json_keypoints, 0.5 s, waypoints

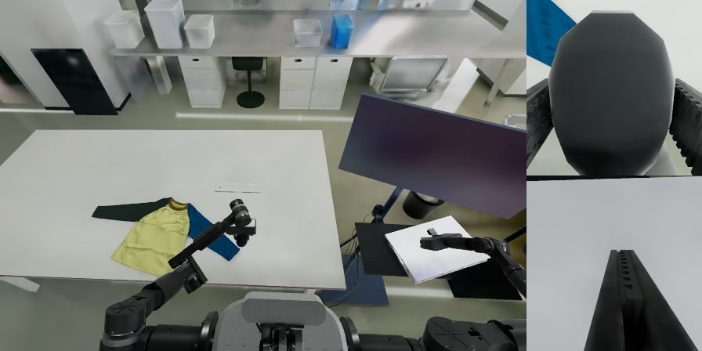R 500 -697 207, 48 13 -87, 27 -96 0, 0. L 496 168 185, 0 0 -100, 1 -100 0, 60. Camera -71 23 1336, 64 4 -77, 4 -100 -1
{"right": {"points": [442.1, -712.9, 310.7, 497.4, -687.6, 206.7, 502.8, -706.9, 206.8]}, "left": {"points": [496.2, 167.4, 305.3, 496.1, 127.9, 185.2, 495.5, 207.4, 185.3]}}

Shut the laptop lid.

{"right": {"points": [466.3, -730.0, 307.6, 521.8, -704.5, 203.8, 527.3, -724.0, 203.9]}, "left": {"points": [495.7, 165.0, 305.3, 495.7, 127.9, 185.2, 495.7, 202.3, 185.3]}}
